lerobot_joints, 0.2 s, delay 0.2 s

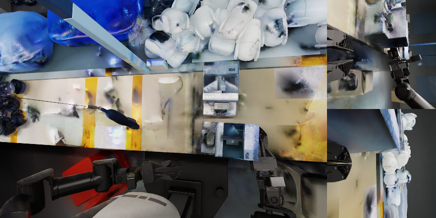R joints 42 -26 0 -86 -31 -38 11, 292 -367 31, 97 10 -23, 9 -99 -6, 0. L joints -9 48 -85 -96 8 -28 -1, 106 -61 28, 13 -97 -22, -99 -12 -6, 18. Camera 309 -210 849, 7 27 -96, 2 -96 -27
{"right_j1.pos": 41.9, "right_j2.pos": -26.3, "right_j3.pos": 0.3, "right_j4.pos": -86.5, "right_j5.pos": -30.6, "right_j6.pos": -37.8, "right_j7.pos": 10.7, "right_grip.pos": 0, "left_j1.pos": -9.3, "left_j2.pos": 48.4, "left_j3.pos": -84.8, "left_j4.pos": -95.5, "left_j5.pos": 7.6, "left_j6.pos": -28.2, "left_j7.pos": -0.6, "left_grip.pos": 19}

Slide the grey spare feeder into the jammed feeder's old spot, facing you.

{"right_j1.pos": 42.0, "right_j2.pos": -23.9, "right_j3.pos": 2.5, "right_j4.pos": -89.4, "right_j5.pos": -26.1, "right_j6.pos": -36.5, "right_j7.pos": 8.8, "right_grip.pos": 0, "left_j1.pos": -9.3, "left_j2.pos": 48.4, "left_j3.pos": -84.8, "left_j4.pos": -95.5, "left_j5.pos": 7.6, "left_j6.pos": -28.2, "left_j7.pos": -0.6, "left_grip.pos": 20}
